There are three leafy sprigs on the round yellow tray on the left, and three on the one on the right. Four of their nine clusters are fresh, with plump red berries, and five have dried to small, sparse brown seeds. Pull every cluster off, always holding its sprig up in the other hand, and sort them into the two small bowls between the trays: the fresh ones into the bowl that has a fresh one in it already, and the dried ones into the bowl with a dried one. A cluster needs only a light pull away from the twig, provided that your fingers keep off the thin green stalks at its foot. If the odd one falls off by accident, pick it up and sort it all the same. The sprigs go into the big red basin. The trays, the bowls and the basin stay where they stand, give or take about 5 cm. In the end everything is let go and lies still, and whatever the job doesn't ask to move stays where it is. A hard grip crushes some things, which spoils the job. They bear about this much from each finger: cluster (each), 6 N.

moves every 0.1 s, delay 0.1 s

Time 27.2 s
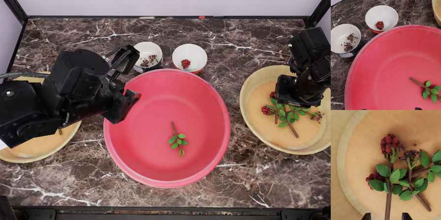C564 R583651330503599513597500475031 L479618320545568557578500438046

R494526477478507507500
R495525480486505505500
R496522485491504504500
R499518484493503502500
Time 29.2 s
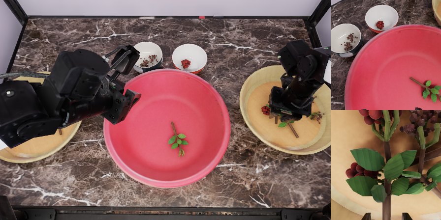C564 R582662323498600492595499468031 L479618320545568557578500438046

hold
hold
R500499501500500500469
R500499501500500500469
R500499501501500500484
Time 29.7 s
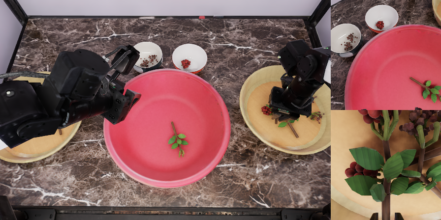C564 R582662323498600492595499468012 L479618320545568557578500438046

R500499501501500500495
R499499501501500500495
R499500501501500500495
R499492501
R499484501
R499467501502497502495
R499451502504494503495
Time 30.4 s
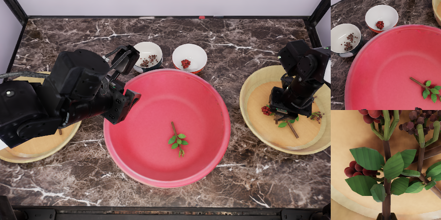C564 R582661322499600490595498468006 L479618320545568557578500438046

R494444504512483509495
R490445502517472513495
R482463498519464516495
R475481497520459516495
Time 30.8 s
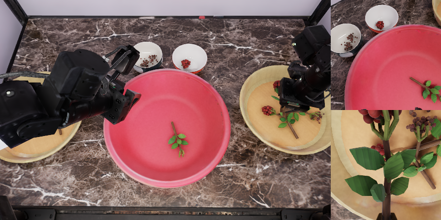C564 R581647323492600501598508481006 L479618320545568557578500438046

R469498498521457517495
R465504502523456518495
R462501508526455520495
R459496511529455521495
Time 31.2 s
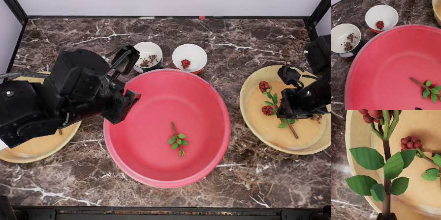C564 R575648318473596509594524523006 L479618320545568557578500438046

R458494512530455522495 L508500499500505500500
R457493511530454523495 L517502499500510500500
R457492510531454523495 L535504498500520500500
R457491508531454524495 L551503497502529498500
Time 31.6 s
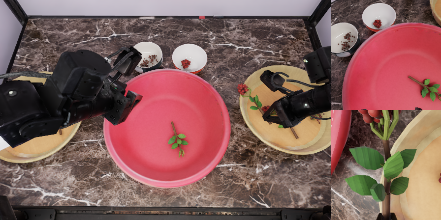C564 R565649318452587512572532561006 L481621319547571553575500434046

R459492506531455524495 L569499497503538496500
R460493505530456523495 L579495496505544493500
R464495504527460522495 L579491495505544492500
R467495503524464520495 L574491493505543491500
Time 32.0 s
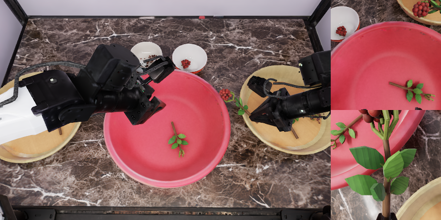C564 R557649318435576509542527587006 L497626319559572535553498415046

R472494502521470518495 L558489492505536492500
R475493501518475516495 L546488492505530493500
R478491502516478514495 L534489491504524494500
R479490502515480514495 L528491491503521496500
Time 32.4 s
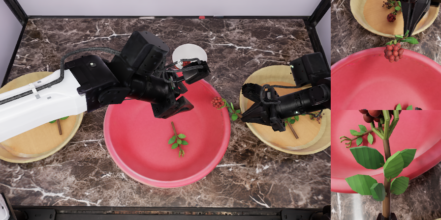C564 R552651317425566500515517597006 L515626320572568515522498402046

R482490503512484511495 L518493491501515497500
R484487505510488510495 L511495491501511498500
R486486506508492508495 L505496491500507498500
R487486505507494507495 L504494493500505498500
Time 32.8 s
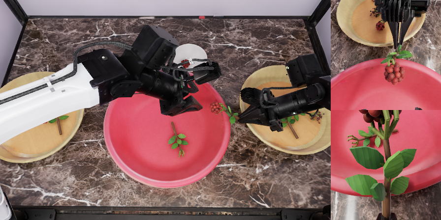C564 R550652317422563497505512599006 L519626319574567509513499401046

R488489504505495507495 L504494494500504498500
R489489504505495506495 L504494494500504498500
R490490504504496506495 L504494495501504498500
R493493504503497504495 L503495496501503499500
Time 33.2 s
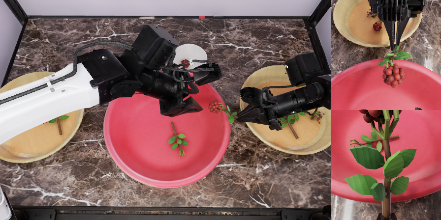C564 R549650317421561496502509600006 L519626318574567507511498401046

R496496502502499502495 L503496498
L502498498
hold
L500503499
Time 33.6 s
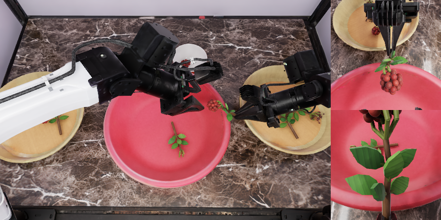C564 R547648318419558496499506600006 L520624317575565506508499400046

L500503500
L500503501
L500502501
hold
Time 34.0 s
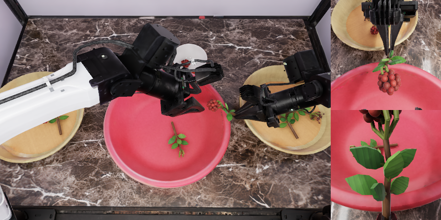C564 R547648318419558496499506600006 L520624317575566505508499400046

hold
hold
hold
hold
hold
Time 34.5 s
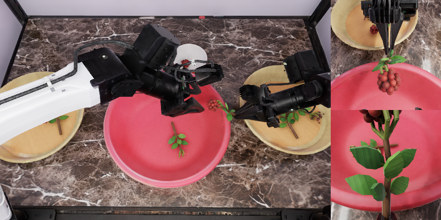C564 R547648318419558496500507600006 L520625317575566505508499400046

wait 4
L501501500497497500500
L503503500494495499500
R501501500 L507506500488490499500
R501502499 L512509500483485498500
R501502499 L516512500481484498500
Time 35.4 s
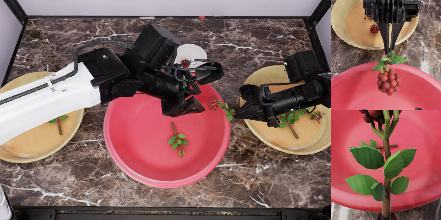C564 R547648318419558496500506600006 L521626317575567504514491401046

R501502499 L518513501482483498500
R501502500 L521512505488487497500
L523512507493490497500
L521509508497493497500
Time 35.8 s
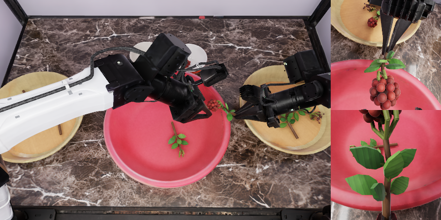C564 R547648318419558496500507600006 L526631316573568502525477406046

L518506508500495497500
L512500506501496497500
L508496506502497496500
L506494506502497496500
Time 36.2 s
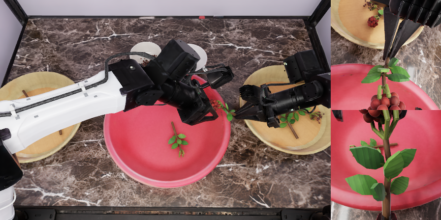C564 R547648318419558496500507600006 L529634316573568503527475407046

L505495506502497497500
L504496505502498497500
L504496505502498498500
L504497504
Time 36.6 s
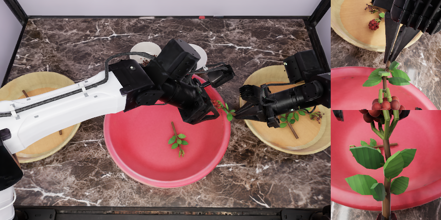C564 R547648318419558496500507600006 L529634317574567504528475407046

L502499503
L502499501500499499484
L501500500500500500484
L500501500500500500489
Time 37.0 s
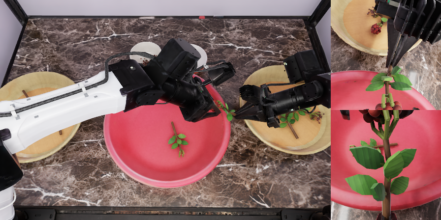C564 R547648318419558496500507600006 L530633318575566506529476407037

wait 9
L500497499
L499493500
L498488501
L496483502
L491477502
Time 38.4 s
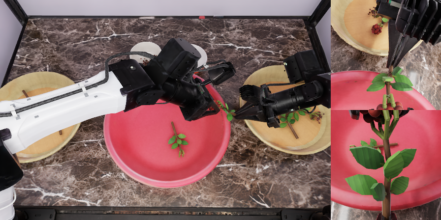C564 R547648318419558496500507600006 L530633318574567506529476407032

L486471503
L475468503
R501502500 L463463503500499499500
R502502501 L464471528501490496500
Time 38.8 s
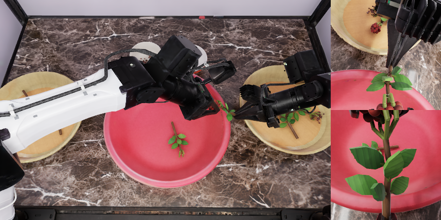C564 R547648318418557495499507600006 L529631317574567505528475407032

R502502501 L467479555502480494500
R498497500499502498495 L479496580502472492500
R494491500499504496495 L489514593501467492500
R487480501498510489495 L495525599500464493500
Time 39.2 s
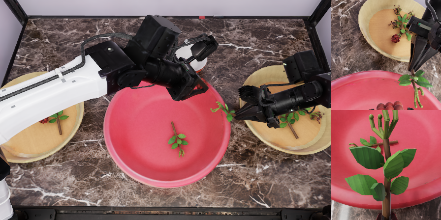C564 R548649318420560496501508600006 L522626332576562518541475412032

R479469502498515483495 L498527603501462492500
R470462505499521478495 L499513605504462489500
R467463509499526475495 L498499605507462486500
R467487510498528475495 L497501591507467487500
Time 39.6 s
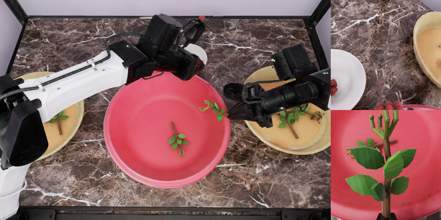C564 R540644317432573501511509599006 L523639359569560540566471430032

R469510510496528476495 L495510576505472490500
R474529510496525480495 L493522552503480494500
R476536511497522484495 L493527537502486496500
R476531513500518489495 L494527524502491497500
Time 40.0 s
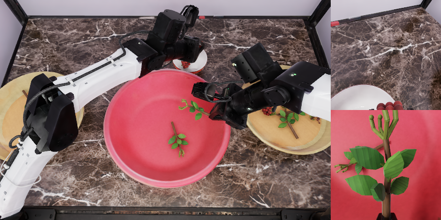C564 R530648316453588507531508595006 L525647379563553557577468445032

R471523517504515493495 L496521521503493497500
R465519519506513496495 L495517518502494498500
R463519518507511497495 L492517515500495500500
R465517516506510499495 L491508513500495500500
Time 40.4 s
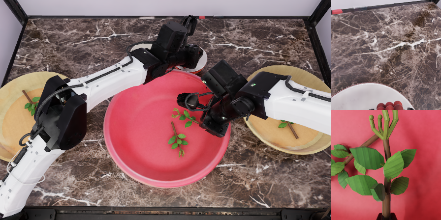C564 R525662316468594508542506590006 L526657381561553559579467448032

R467514516506509500495 L492497513502496499500
R472507515506508501495 L492493512502496499500
R474501515506507502495 L492493512502496499500
R479497513506505504495 L492493512502496499500
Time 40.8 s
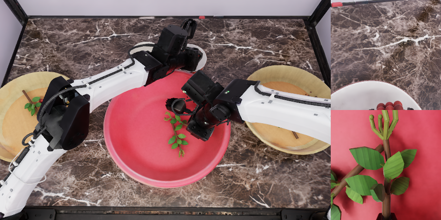C564 R519669317475596510548503588006 L526660381561554558579467448032

R484496510505504504495 L491493512502496499500
R487496509504502504495 L493493510502496499500
R487496508504502504495 L494495508501497500500
R487496508504501504495 L496496506
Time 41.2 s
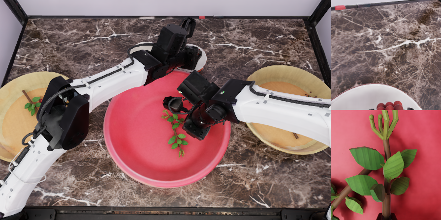C564 R517669318475596512550502586006 L524659383560553560580467450032

R488496508504501504495 L499497502
R488496508504501504495 L500502498
R490496506503500503495 L500506496
R493495504502500502495 L499506497
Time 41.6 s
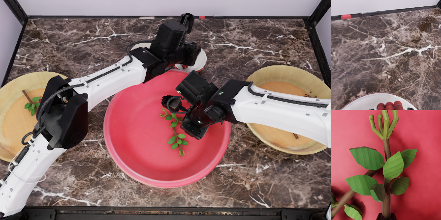C564 R515670320474595514551501586006 L524656385559551562580467450032

R497495502 L499506497
R500495500 L499506498
R501496499 L499506498
R502497499 L499505498
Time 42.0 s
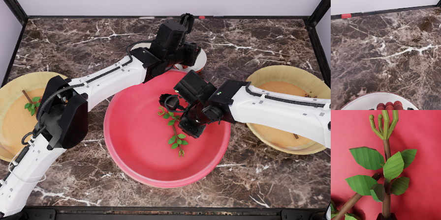C564 R514670321472595516551501586006 L524657384559552562580468450032

R502497499 L499503498
R502497499 L500502499
R502497499
R502497499
R502497499
R501497499
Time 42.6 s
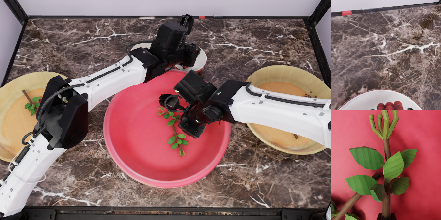C564 R514670320473595515551501586006 L524658384559553561581468451032

R501497500
R500497500
R500496500
R499496501
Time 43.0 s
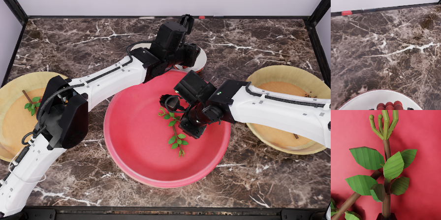C564 R514670320473595515551501586006 L524658384559553561581468451032

R499497501
hold
hold
hold
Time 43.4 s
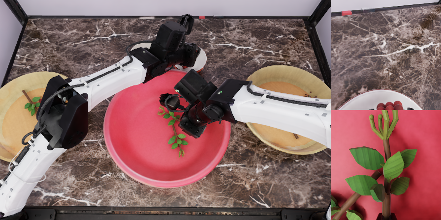C564 R514669320473595515551501586006 L524658384559553561581468451032

hold
R500501500500500500525 L500501500500500500506
R500501500500500500525 L500502500500500500506
R500499500500500500521 L499493499500500500505
R500496500 L497485498
R500490500 L491463490499498500500
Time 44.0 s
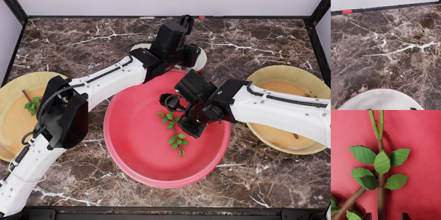C564 R514669320473595515551501586029 L523658384559553561581468451037

R500484500 L484442483498496500500
R501475500501500501500 L462432473493490501500
R502469499 L443421469490485500500
R505463496501502501500 L426432467488480501500
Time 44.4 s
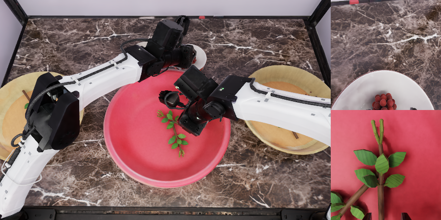C564 R513663321471594517551501586029 L515652377552562559585468458037

R507459495501503501500 L416449469486477501500
R510457493502504502500 L408472472484474503496
R511457493502505502500 L404489472481473504500
R511458493504508504500 L405494469480474505495
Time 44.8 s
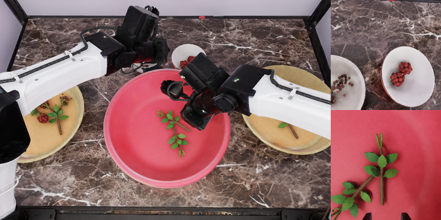C564 R515648320467592521553500585029 L490642368537572558593466483034

R510458495505510506500 L407491466480475505500
R508463497507512508500 L408486464481475504500
R508469499508514509500 L408486463481475504500
R508478500508514509500 L408490460481475505500
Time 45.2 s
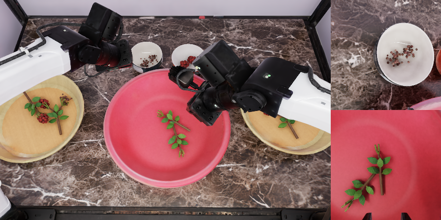C564 R516634320462587530560499580029 L466643361522584550595470509032

R506485502508514509500 L408495458480476506500
R504488504508514509508 L409501456479477506495
R501487507509513510508 L410504456479479506495
R501488507508512509510 L413508455480480505500
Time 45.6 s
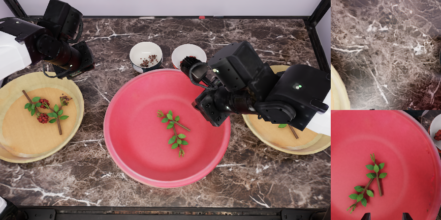C564 R519625319458580543569498572037 L434643352504593535590481540028

R500488507508512509505 L417510455481482504500
R500490507507510508506 L427511457483485503500
R499494506506509507500 L437509462485488503500
R499497506505508505500 L452506468488492502500
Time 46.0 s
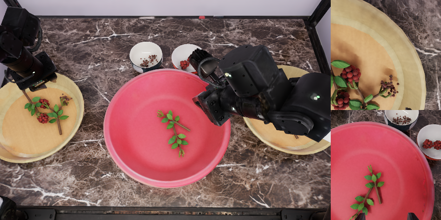C564 R520619319455574551575499566043 L410649343495598520580492560028

R499499506504507504500 L462503473490495502500
R498502505503506503500 L474499478493497501500
R499504505503505502500 L482497481494499501500
R499506504502504501500 L491495485496501501500
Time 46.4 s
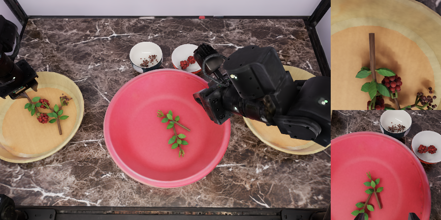C564 R520616320455570556578500563044 L398652338492599511574499567028

R498508504 L496494487497502501500
R498508503 L500494489497502500500
R498509503 L500493490
R498509503 L500493490
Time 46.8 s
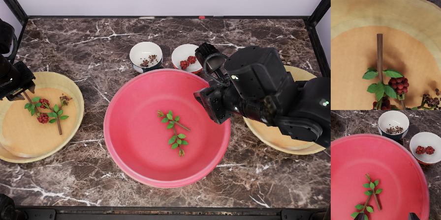C564 R521616320455569557579500561044 L396652337492599509574500568028

R498508502 L500493490
R498505502 L500492492
R498503502 L500493495
R498503501 L500495498
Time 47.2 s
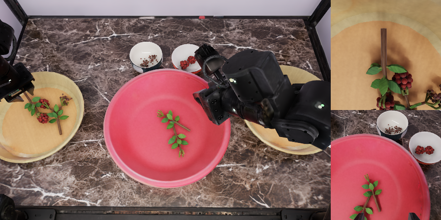C564 R520617320456568558580500560044 L396652335492599507575501567028

R499504501 L500497500
R500505500 L500499502
R500505500 L500499503
R500505500 L500499503
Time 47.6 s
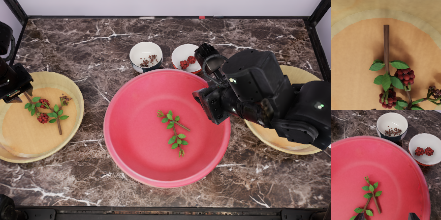C564 R520617321456568559580500560044 L396651334492599507575502566028

R500503500 L500499503
L500499503
L500499503
L500499503
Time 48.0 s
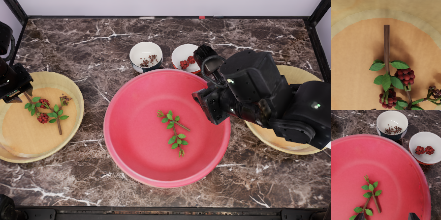C564 R520618321456568559580500560044 L396651334492599507575502566028

L500499503
L500499503
L500499503
L500499502
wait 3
L496503509505500502500
L491505518508500504500
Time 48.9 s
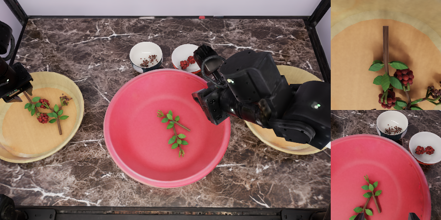C564 R520618321456568559580500560044 L396650335492599508575501566028

L479514528513501509500
L469523533516501514500
L470536527513501514500
L475542522510501512500
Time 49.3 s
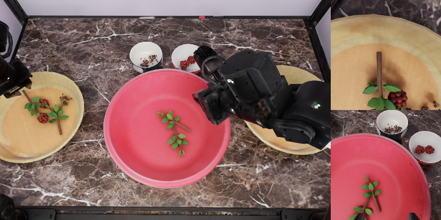C564 R520618321457569558580500560044 L391654342485597521575497566028

L485539516506501509500
L490538510503500506500
L494533501499500504500
L495529495497500503500
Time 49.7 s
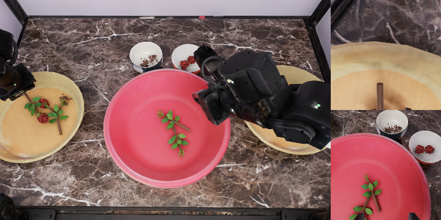C564 R520618321457569558580500560044 L388662346481595527576497565028

L496523493496500503500
L496520492496500503500
L496517492496500503500
L496517492496500503500
